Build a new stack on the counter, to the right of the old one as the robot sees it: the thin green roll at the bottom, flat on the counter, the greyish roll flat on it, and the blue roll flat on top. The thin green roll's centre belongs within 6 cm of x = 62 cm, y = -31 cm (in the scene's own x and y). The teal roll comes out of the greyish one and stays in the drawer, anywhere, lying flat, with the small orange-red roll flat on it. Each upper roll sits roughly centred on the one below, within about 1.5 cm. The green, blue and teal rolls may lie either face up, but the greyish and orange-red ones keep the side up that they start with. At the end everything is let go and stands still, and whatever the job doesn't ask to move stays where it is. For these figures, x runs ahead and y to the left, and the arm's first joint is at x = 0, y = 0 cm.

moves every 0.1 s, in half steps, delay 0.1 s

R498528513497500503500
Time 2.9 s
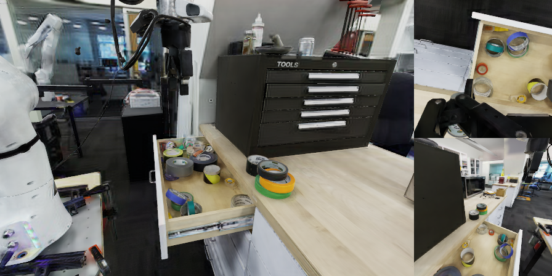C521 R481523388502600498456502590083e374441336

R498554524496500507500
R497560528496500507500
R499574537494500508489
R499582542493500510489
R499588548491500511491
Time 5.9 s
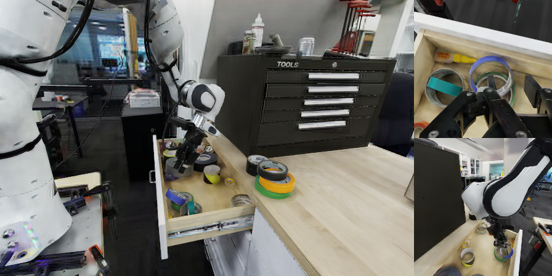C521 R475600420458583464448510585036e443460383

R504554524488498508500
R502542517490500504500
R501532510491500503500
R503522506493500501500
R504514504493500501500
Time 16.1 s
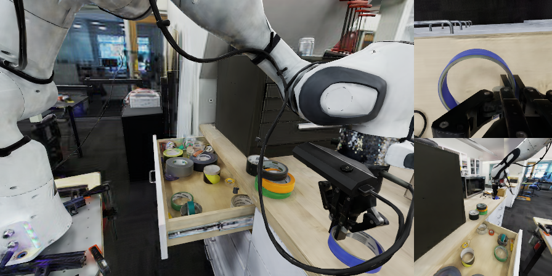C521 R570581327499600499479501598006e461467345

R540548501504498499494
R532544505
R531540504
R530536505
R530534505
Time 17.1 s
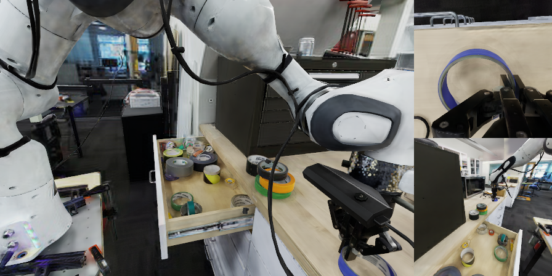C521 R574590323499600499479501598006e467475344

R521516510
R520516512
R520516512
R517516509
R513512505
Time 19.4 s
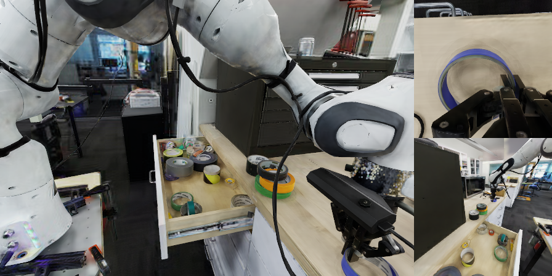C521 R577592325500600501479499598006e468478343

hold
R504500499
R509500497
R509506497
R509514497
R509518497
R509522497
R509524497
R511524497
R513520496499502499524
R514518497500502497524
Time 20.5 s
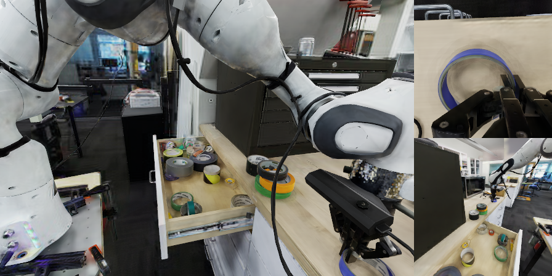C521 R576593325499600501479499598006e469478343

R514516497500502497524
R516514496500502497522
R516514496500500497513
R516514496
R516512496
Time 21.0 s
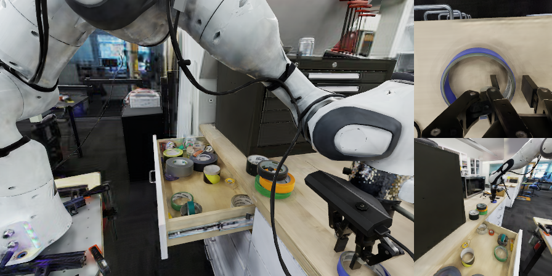C521 R576594325499600501479499598030e469478343

R513508496
R510502496
R507498499
hold
hold
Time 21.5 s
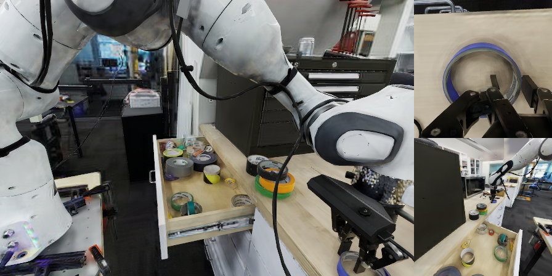C521 R578596324501600501479499598030e470480343

R497498503
R491462505
R487424507
R464412523
R437410538
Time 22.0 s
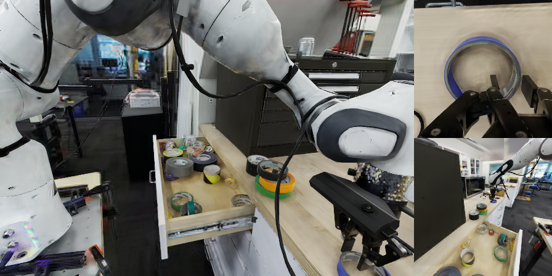C521 R580592325502600501479500598030e469479343

R410420553
R408446546498500507500
R398464550497502506500
R393480550497502506500
R387488553496502504500
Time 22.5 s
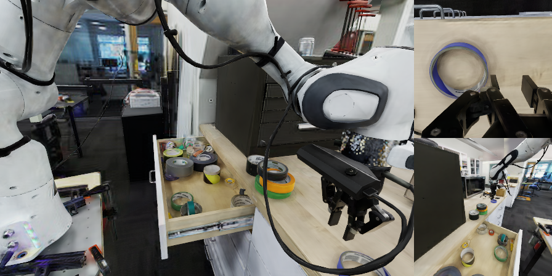C521 R572582333501600503477498597030e462468346

R403488543494504503500
R401490544494504500500
R399492544494502500500
R391496548494502500500
R404496539494502500500
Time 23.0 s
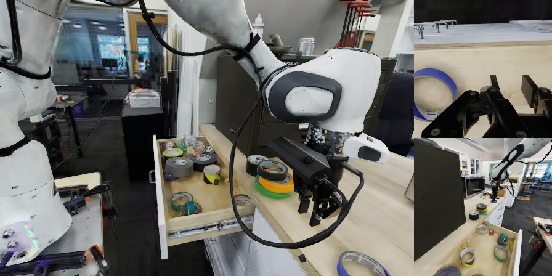C521 R560583342500600503477497597030e455460349

R404496542494502500500
R403498543493502498500
R396502547493502498500
R410500539493502498500
R410502542
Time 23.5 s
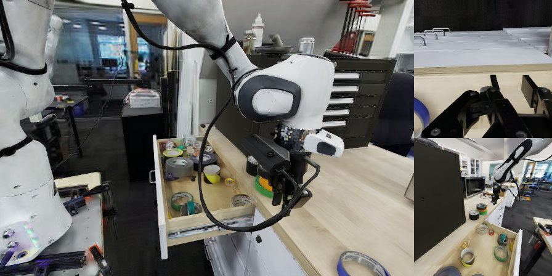C521 R547585352500600502477498597030e448454352

R408502543
R403506549496500498500
R416504539
R416504542
R416506545
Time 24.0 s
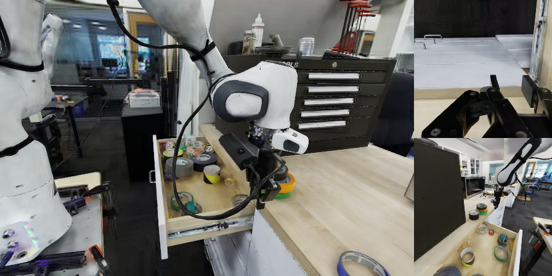C521 R535588361499600502476498597030e443450355

R410510550
R421508542
R420508543
R421510545
R415514550
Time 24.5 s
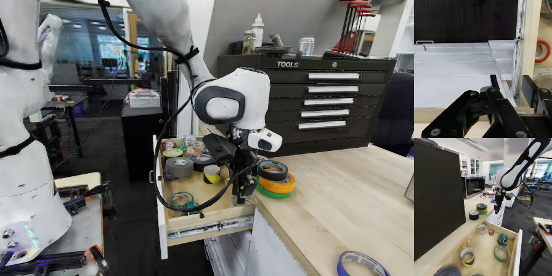C521 R524592371499600502476498597030e439448357

R427510542
R425512544497500497500
R425514546
R422518552
R433512542
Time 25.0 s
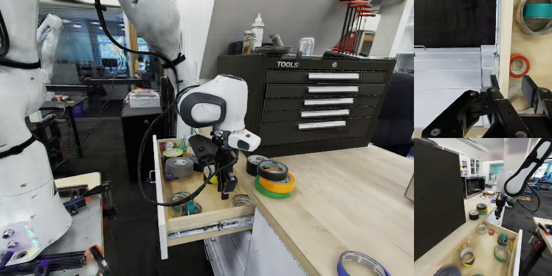C521 R514597382499600502475498597030e437448360

R432516545
R434518547
R429524554
R438522542497500497500
R438528545
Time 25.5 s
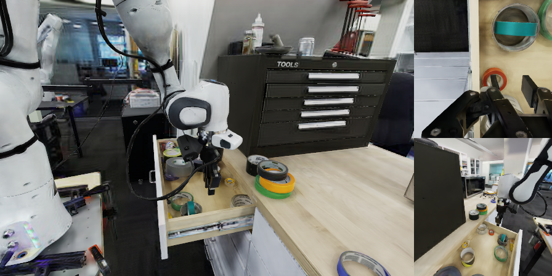C521 R504601393499600502475498597030e436448364

R440534547
R437540555
R445534544
R444536548
R444536548496500498500
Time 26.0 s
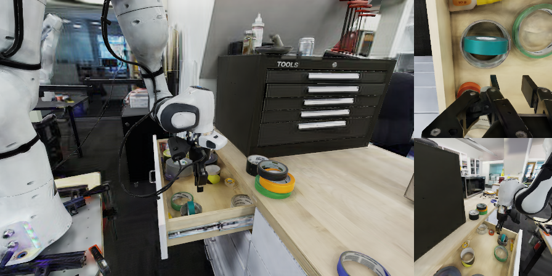C521 R495607404500600502474498597030e437449370

R439540555
R448534544
R448538544
R452540543
R454540544
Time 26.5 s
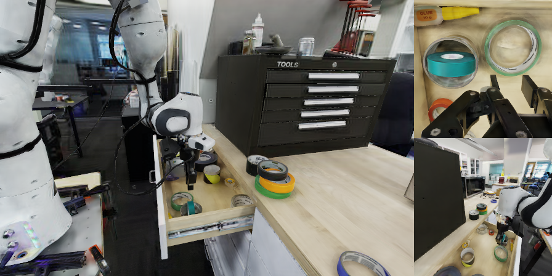C521 R486613415499600501474498596030e438453377

R459538542
R470538532
R478536521
R487534512
R491530505
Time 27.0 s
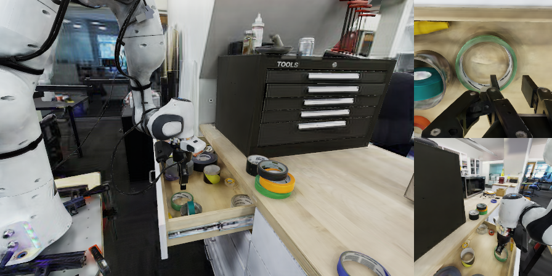C521 R479619423499600502474498596030e438457384

R493524504
R493520501
R493518501
R493516501
R493516501
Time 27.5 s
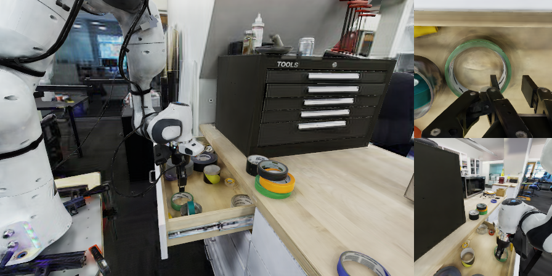C521 R477623426499600501474498597030e440460387

R494512497
R497510494
R500506492
R502502490
R499502490
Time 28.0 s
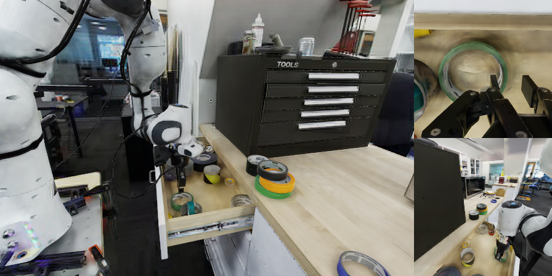C521 R476625427499600501474498597030e440461389

R499500490
R497500491
R496500493
R496500493
R496500493
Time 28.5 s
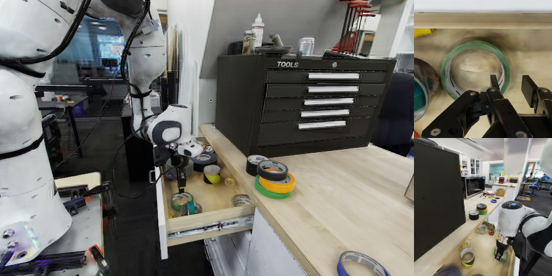C521 R477625426500600500475500597030e439461390

R497498494
R497498497
hold
hold
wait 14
R501514501
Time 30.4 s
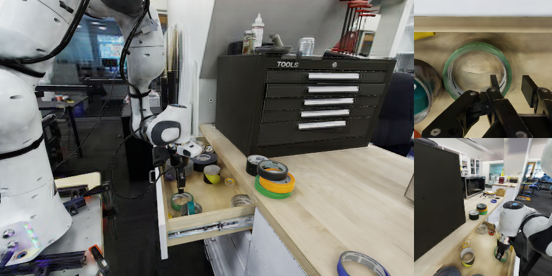C521 R476625426501600500475500597030e439461390

R501530504
R503540506
R504550507
R505550509
R508548512
R511542512
R511536512
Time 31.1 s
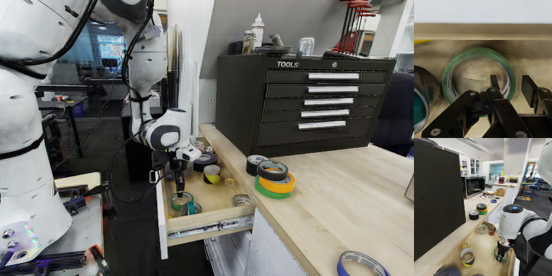C521 R475629425500600500474500597030e441464392

R511530512
R510524510
R510522510
R508520509
R508520509501498499469
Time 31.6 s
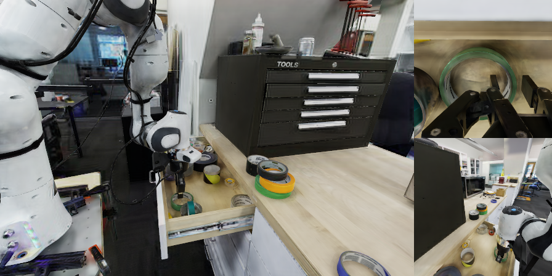C521 R476631425500600500474500597030e442466393

R505520509500498500469
R504516507500498500472
R504510504500498500481
R503502503500500500490
R500496500500500500491
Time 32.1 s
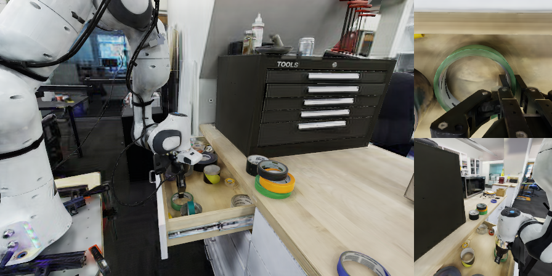C521 R477633426501600500474500597009e443467394

R500496500500500500491
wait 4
R500460497
R500424497
R503378489
R502340476
R495362469
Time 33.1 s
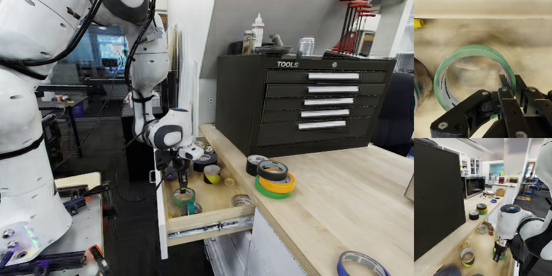C521 R479627428502600501474499597009e440463391

R498356449
R502358432
R516360410497498506491
R528360393
R531382388
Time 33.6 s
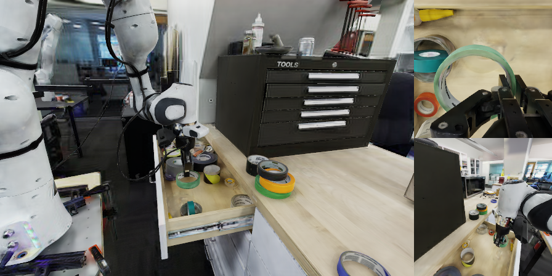C521 R484604423502600501475500597009e430449377

R528408390
R524432397
R509456425
R512466428
R516472427
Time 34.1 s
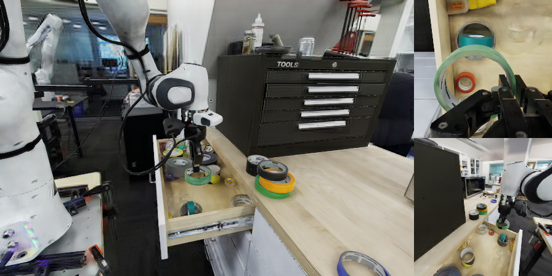C521 R493590406503600500475501597009e423442364

R526472417
R519476430
R527474430
R533472433
R543470429
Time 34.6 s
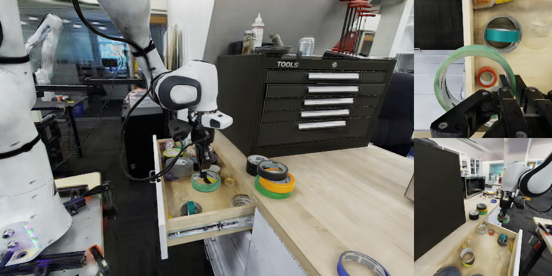C521 R500588394502600500475501597009e423441361

R532472441
R539474443
R544476444
R555476439503498506491
R545482452503498506491
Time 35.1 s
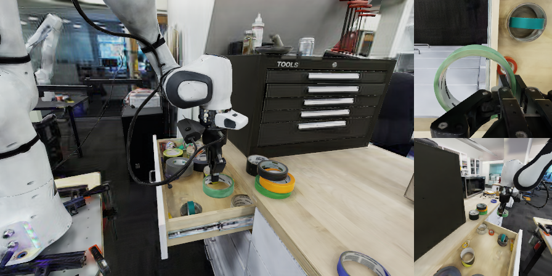C521 R509584383503600500475501597009e424441358

R551486452501498507491
R558488453501498507491
R569488451501498507491
R556492460501498507491
R560492462501500507491
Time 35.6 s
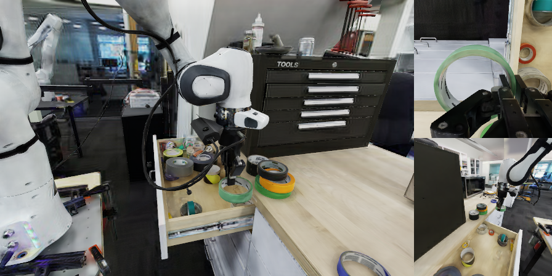C521 R521581373503600500474501597009e428443357

R566490465503500506491
R577488462503498506491
R562490469503498506491
R567490469503498506491
R571492471503498506491
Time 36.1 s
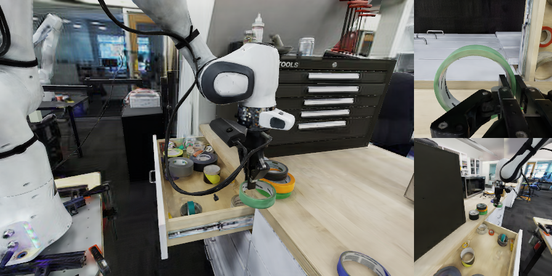C521 R533579367503600499474502597009e435446358

R583490471504498507491
R566492476504500507491
R573496475504500507491
R576500475503498506491
R587500472503498506491
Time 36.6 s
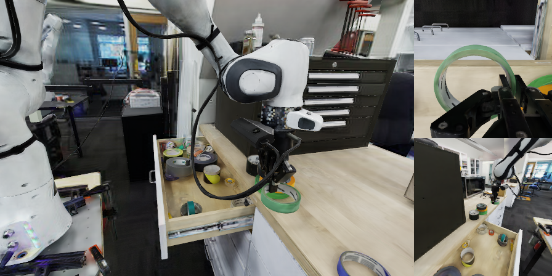C521 R546577361503600499475502597009e443450358

R570502478503498506491
R570516478504498507491
R570526480504498507491
R571532479504498507491
R564532483504498504491
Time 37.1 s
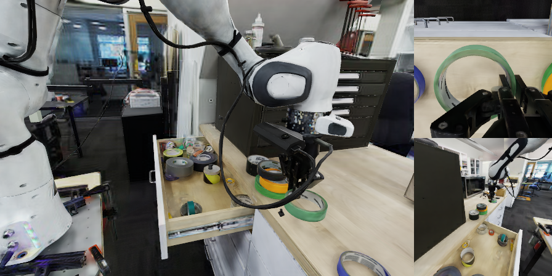C521 R559579356503600498475502597009e452458358

R547536491504498504491
R530538499506498506491
R515534505506498506491
R510528507507498504491
R507522507507498504491
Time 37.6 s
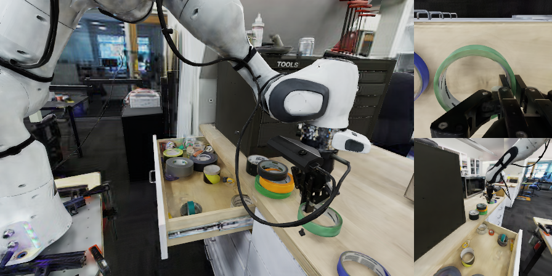C521 R566587353502600498475503597009e459465358

R507516507506498503491
R507514504507498502491
R506514506507498502491
R507516504507498502491
R508512506506498500491
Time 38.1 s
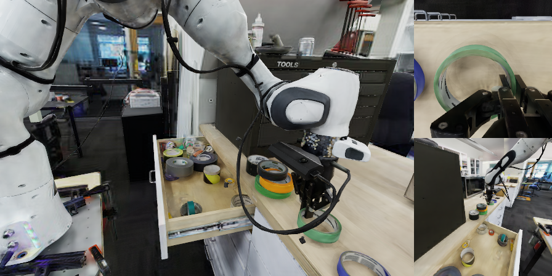C521 R567591353500600498475502597009e461468359

R507506507506498500491
R507500507506498500491
R507498507507498499491
R504496507507498499491
R504496507506498500491
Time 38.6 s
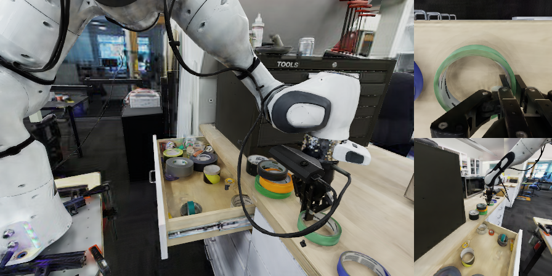C521 R567592353500600498475502597009e462469359

R503496506
R501498504
hold
hold
hold
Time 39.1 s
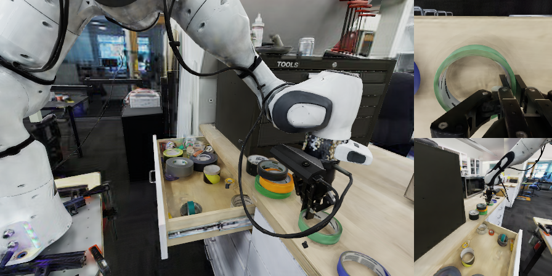C521 R568592354501600500474500597009e463469358

hold
R501504499
R504510499
R504512499
R504512499
R503508500500500500521
R503504500500500500521
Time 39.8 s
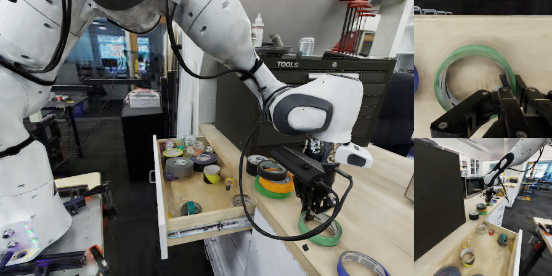C521 R568594354500600500474500597009e463470358

R503500500500500500521
R501498499500500500519
R500500500500500500510
hold
hold
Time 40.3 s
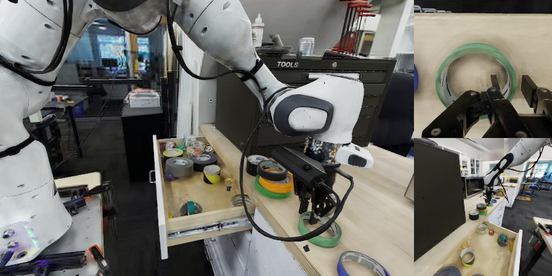C521 R569594354500600500474500597030e463470358

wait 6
R497466500
R496432501500504500500
R463402508500518500500
R430384514500534500500
R398404517499544501500
R374434521497548503500
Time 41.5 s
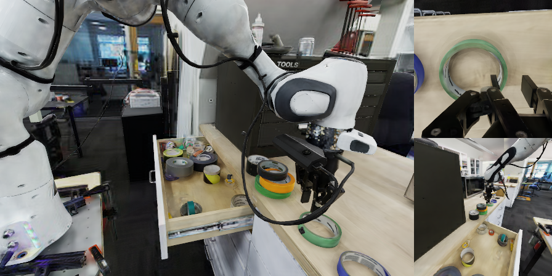C521 R568584355502600501482499598030e460466358

R377464518497542503500
R378486517497542503506
R382498513496546498506
R405500508494538497506
R404502509496542496500
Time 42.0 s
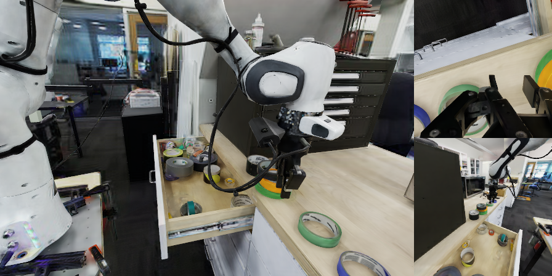C521 R550579361498600502508498600035e448454359

R402504513496546496500
R419500508494536494500
R416504514494540494500
R412508518494544494500
R429504513496536496500
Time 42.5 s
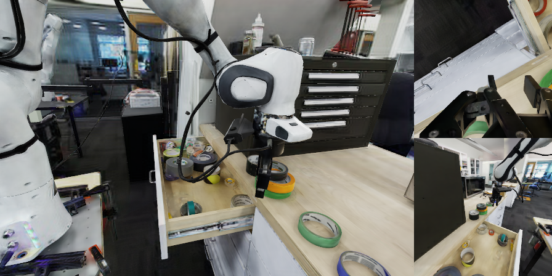C521 R537582364498600502531499595036e440449360

R425508517496538496505
R422512519496544496505
R415520526494552494506
R407526533494554494500
R407528539496554493500
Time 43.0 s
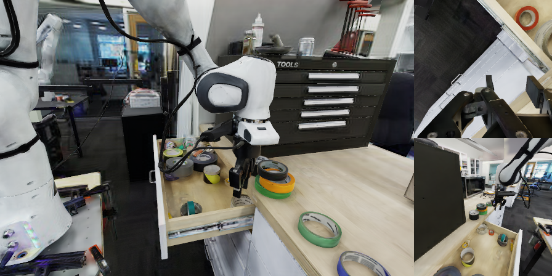C521 R525587370498600501555500583042e435447361

R409530540497554494500
R430518525497540494500
R434520527497540494500
R436522531497544494500
R447518526500538494500
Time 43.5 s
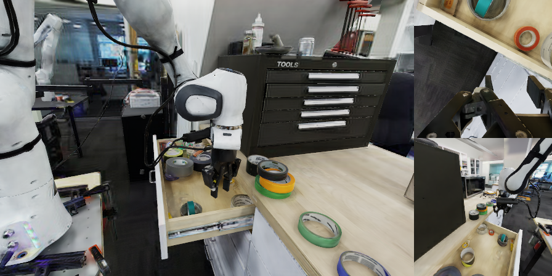C521 R512594377498600500576502565043e432445364

R440524533500538494500
R437530538500540494500
R441528537500538494500
R438536542502538496500
R441542543502536496500
